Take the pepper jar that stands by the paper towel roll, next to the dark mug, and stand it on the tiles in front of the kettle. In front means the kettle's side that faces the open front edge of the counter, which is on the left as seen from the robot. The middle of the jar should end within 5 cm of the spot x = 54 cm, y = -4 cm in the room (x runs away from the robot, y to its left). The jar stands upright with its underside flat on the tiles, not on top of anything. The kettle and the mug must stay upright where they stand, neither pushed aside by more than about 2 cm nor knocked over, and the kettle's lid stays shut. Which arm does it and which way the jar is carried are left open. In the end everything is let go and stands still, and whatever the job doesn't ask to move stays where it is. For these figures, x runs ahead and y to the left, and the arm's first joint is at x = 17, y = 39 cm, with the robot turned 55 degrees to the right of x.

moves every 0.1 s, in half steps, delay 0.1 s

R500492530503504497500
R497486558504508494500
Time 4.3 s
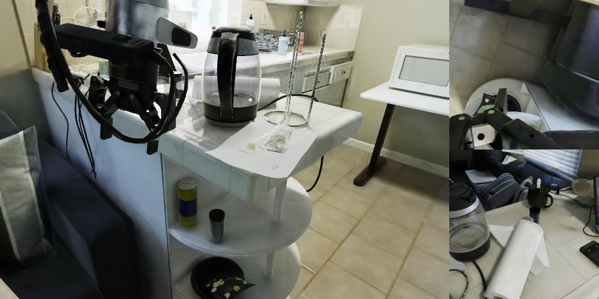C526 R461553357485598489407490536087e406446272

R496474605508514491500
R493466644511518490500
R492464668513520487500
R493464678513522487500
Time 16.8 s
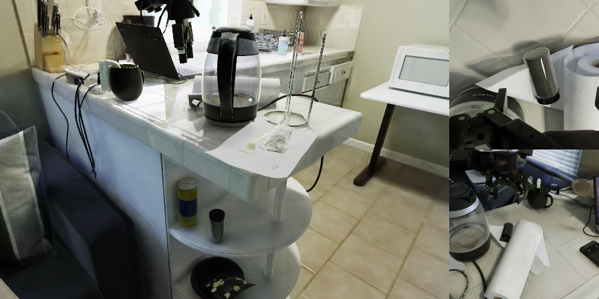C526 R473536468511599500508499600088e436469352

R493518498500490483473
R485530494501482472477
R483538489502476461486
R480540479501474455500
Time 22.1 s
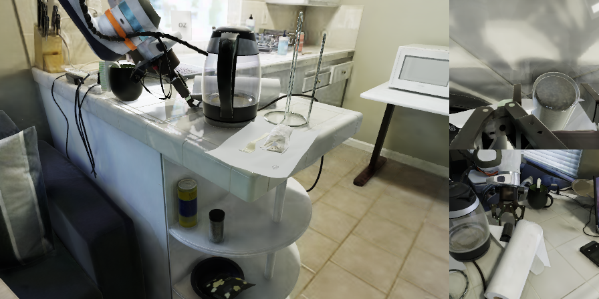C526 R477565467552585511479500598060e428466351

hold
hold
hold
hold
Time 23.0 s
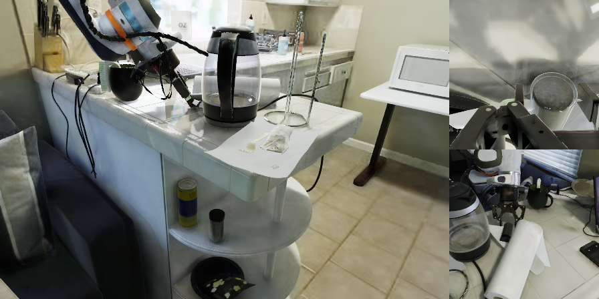C526 R477565468552585511479500598052e428466351

R499500498500500500460
R499500496500500500460
R499500496500500500460
R499500496500500500460
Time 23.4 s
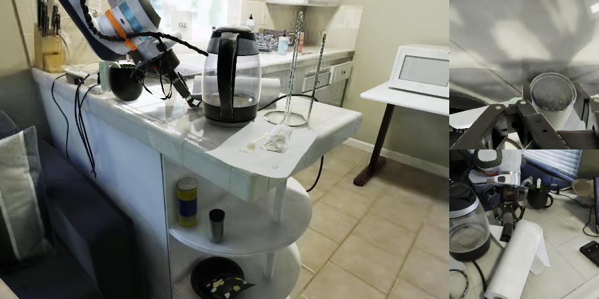C526 R477565468552585511479500598044e428466351

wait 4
R496494495
R494490494
R487478487
R481466483
R475452477
R471442472
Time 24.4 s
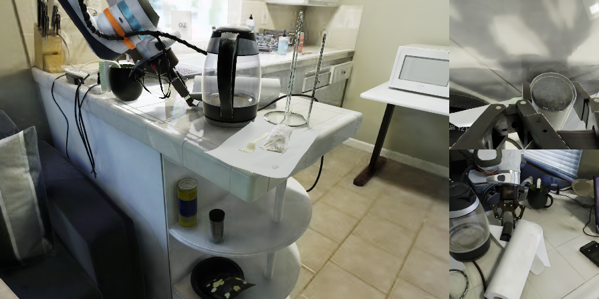C526 R475564468552585512478500598044e428465350

R473440469
R474444467
R479460471
R487476475
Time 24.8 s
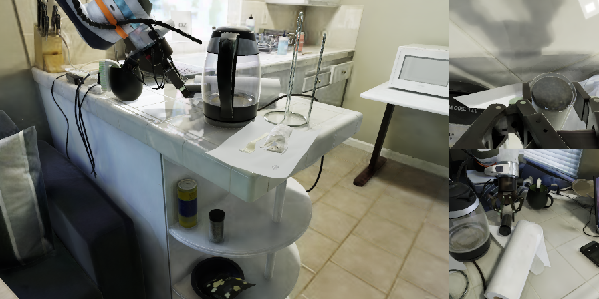C526 R472557466552584513477498597044e427461346

R491488480
R494492483
R495492487
R496490489
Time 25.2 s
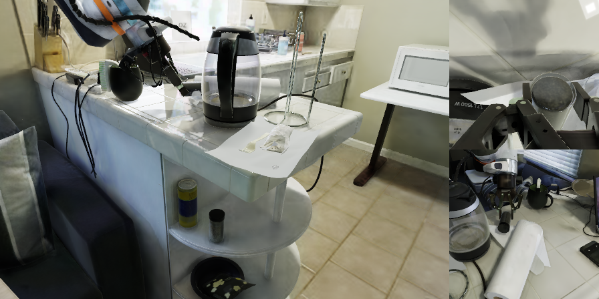C526 R471556464552584513477499597044e426460344

R495490491
R496492493
R497496497
hold
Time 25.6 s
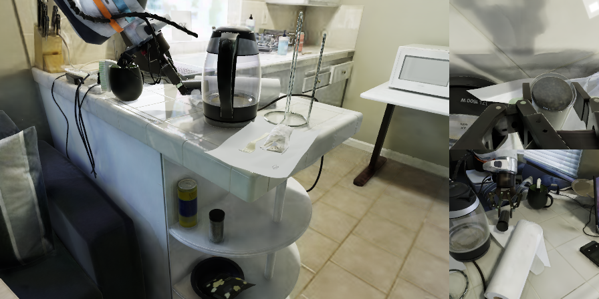C526 R471554463553584512478500598044e426459344

hold
R502504499
hold
hold
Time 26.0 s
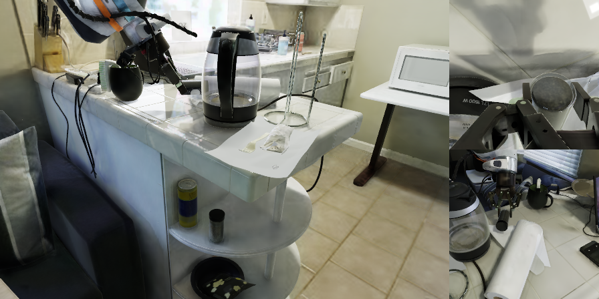C526 R471554463552585511479500598044e426459344

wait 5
R491500492500484500490
R481500483500472500490
R471498470500458500490
R469492458502452499490
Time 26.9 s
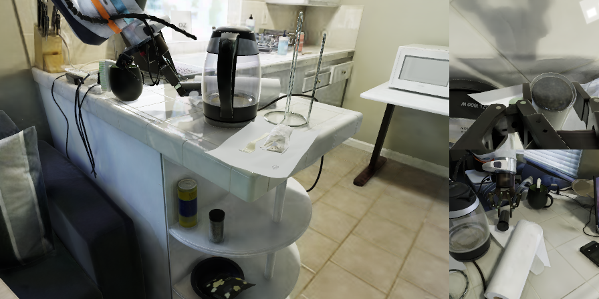C526 R469555463551585512475501597044e425458343

R471488453501448497490
R472488448503446497490
R473490452503444497490
R474492456503444497490
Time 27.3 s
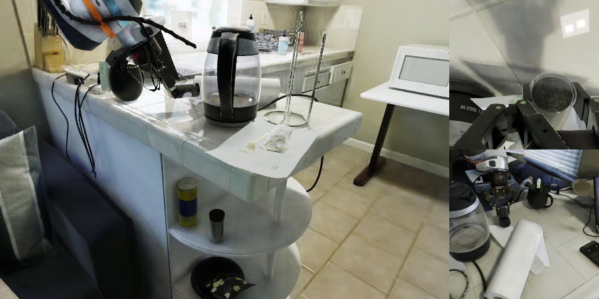C526 R464556458546586523454500589044e425453335

R476494462503444497490
R478494467503444497490
R480496473502444495490
R480498477501444496490
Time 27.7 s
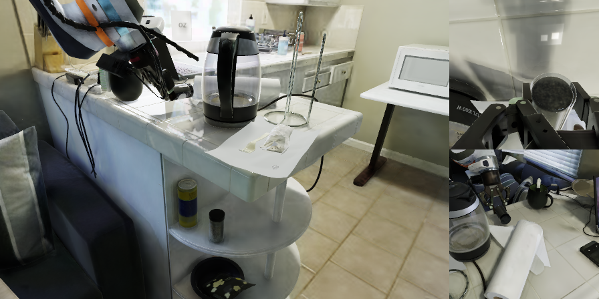C526 R461556453537586536431499572044e425449327

R478498480501444497490
R480500484502444499490
R480504484504448499490
R480508484504450499490
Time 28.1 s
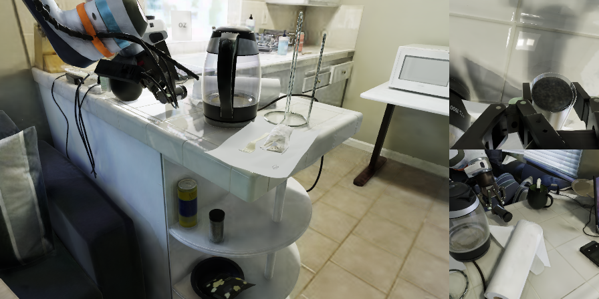C526 R459558450526586544414500551044e426448324

R480524486504460499490
R483538489504468499490
R488528496503480497490
R492522503504488499490
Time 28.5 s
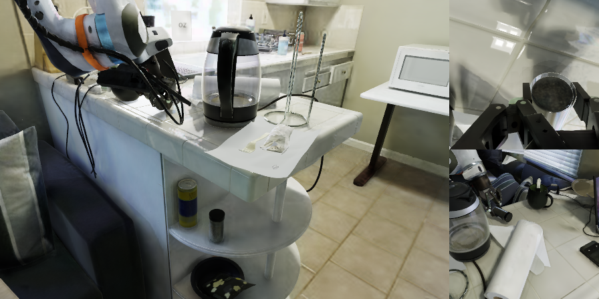C526 R457562447518586548406500535044e427448323

R495514510504492499490
R498506513506494498490
R498504513506494498490
R500502513504494499521
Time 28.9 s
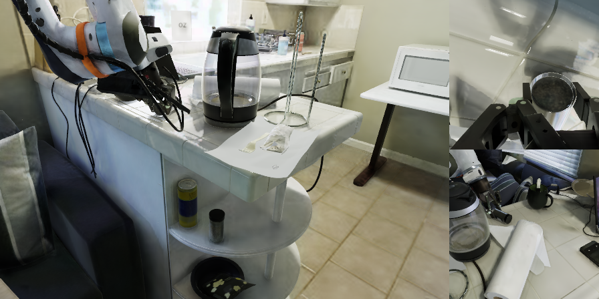C526 R456565447517586548406500533044e428448324

R498500511504494499521
R498500511504494499521
R498500511504494499514
R499504509502496499505
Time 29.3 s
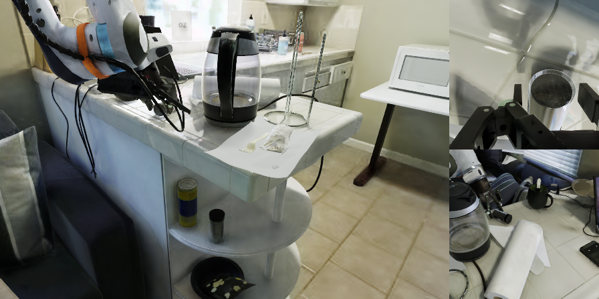C526 R456565447516585549405499532062e428448324

R500504506
R499502504
R499500504
R501498504
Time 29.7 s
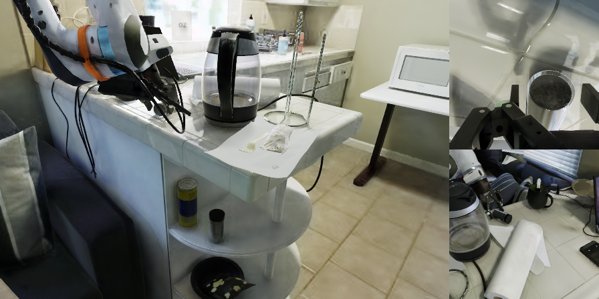C526 R456566448516585550405499531065e429449325

R501498504
hold
hold
R501500504491500503500
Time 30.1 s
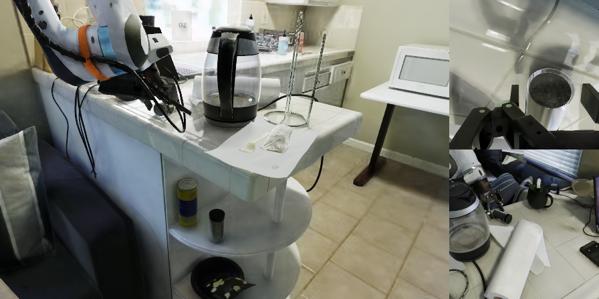C526 R456565448516585550405499530065e429449325

R501502504480500505500
R504502505467502509500
R501500508458502514500
R498500511451500519500
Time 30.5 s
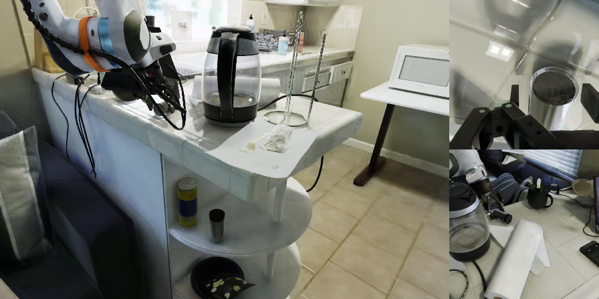C526 R457565448514590542405501531065e429449326

R494500515448500520500
R493504517446500523500
R492506520446500523500
R491508522447500525500
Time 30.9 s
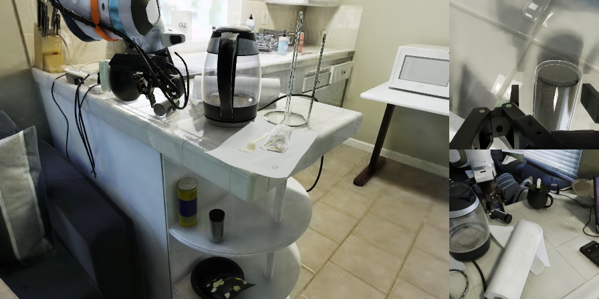C526 R458564449509598518405503531065e432452331

R488508525447500525500
R484508527448500526500
R480506528448500526500
R479506531448500526500
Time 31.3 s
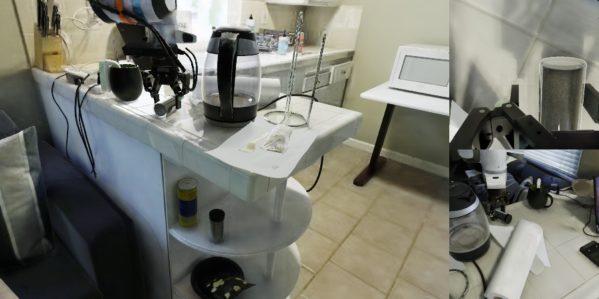C526 R460565449501600491405504531065e437461343

R479504531448500526500
R479504532455500524500
R481502536465500521500
R486488545481500513500
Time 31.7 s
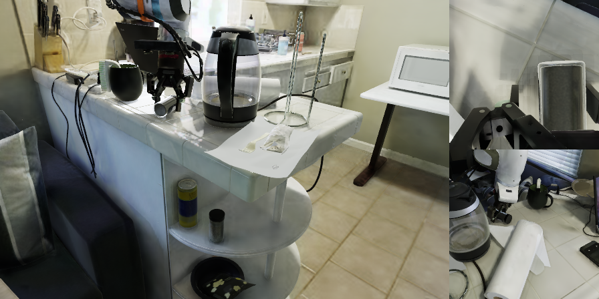C526 R459568448491593464405503531065e441477357

R489472548496500508500
R500500500500500500500
R500500500
R495502491
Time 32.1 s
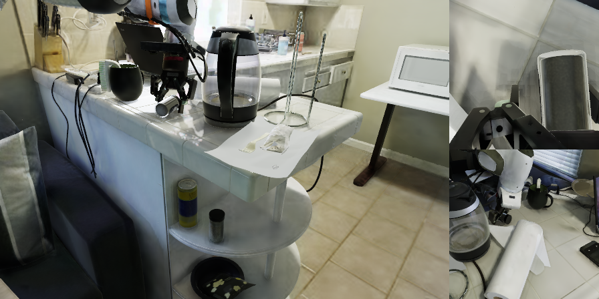C526 R461568449489592462405502532065e443484362

R492500494
R490498495
R488498496
R486498496
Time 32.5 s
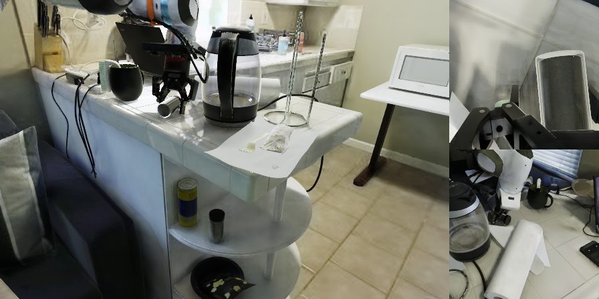C526 R462569449489592461405502532065e443484362

R486498496
R487490498
R485482501
R489478506499492503500
R491474510498484505500
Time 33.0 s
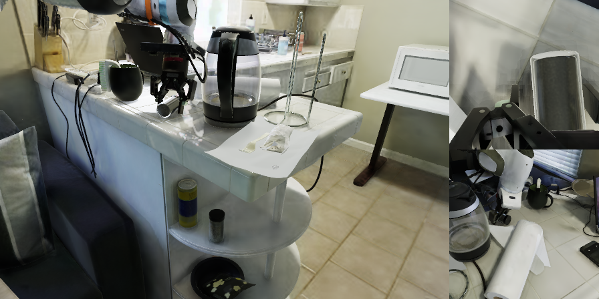C526 R461569449489592461405502531065e443484362

R494480513498486505500
R494488515497490503500
R496496512
R499500509
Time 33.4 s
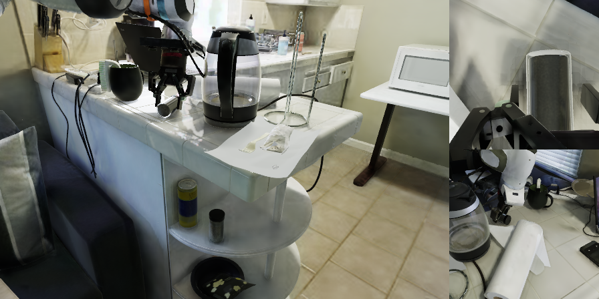C526 R460566451490591461403500526065e442486363

R499498504498498501460
R501496502498500501460
R500494500498500501460
R500492500498500501460
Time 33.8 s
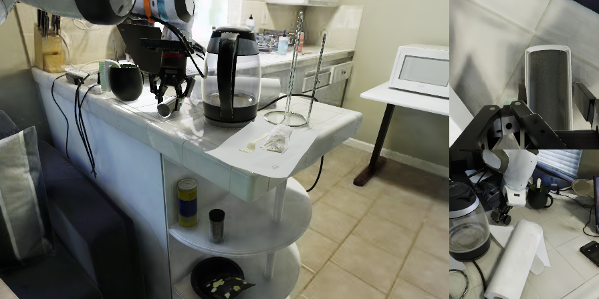C526 R460567451490591461403500525052e442488364

R498494501498500501460
R498496501500500500460
R499496503500500500460
hold
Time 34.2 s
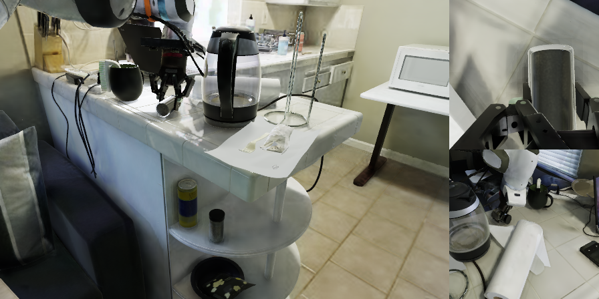C526 R460566451489591460403500525044e442489364

hold
hold
hold
hold
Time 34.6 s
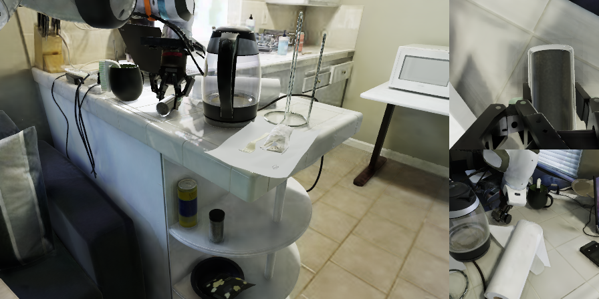C526 R459565452490591460403500525044e442489365

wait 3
R494478496509502495490
R491454492517506488490
R489422480527512480490
R486394460534516476490
R489404438538520470490
R496428421542524469490
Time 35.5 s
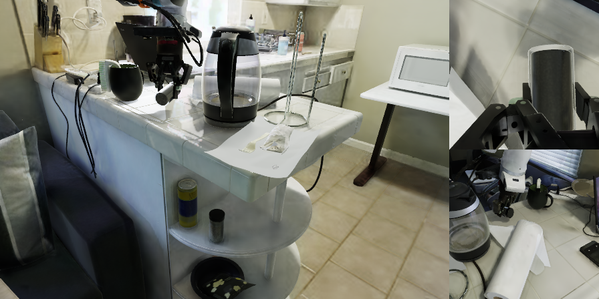C526 R459556455496596473404504528044e439476357

R499464411543526466490
R501496404543526466490
R503516398543526464490
R503516399546524463490
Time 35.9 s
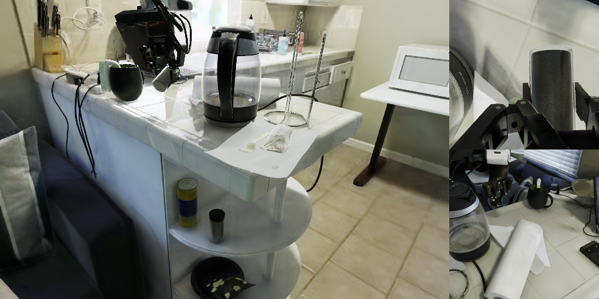C526 R460546452507599493408510539044e434458341

R504508401549524464490
R502498402552524465490
R500494403552524465490
R499492405552522467490
